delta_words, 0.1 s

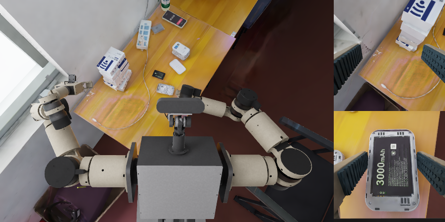R 135 1176 483, 18 79 58, 95 0 -30, 63. L -398 924 428, -1 82 57, 100 -1 3, 76. Camera 1215, 1 95 30, 100 -1 0

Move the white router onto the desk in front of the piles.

R right 7 down 6 near 2 cw 5 close 11
